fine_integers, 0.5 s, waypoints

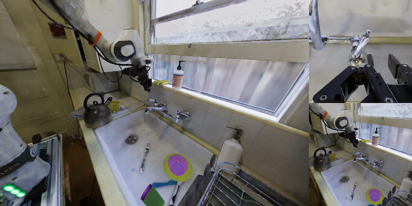R 625 69 263, 27 -4 -96, 0 100 -4, 31. Camera 239 -460 499, 58 67 -46, 76 -65 1
62467,6889,26322,-98,28625,-641,3092

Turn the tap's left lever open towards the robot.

56682,8288,29863,-159,28869,21,8805
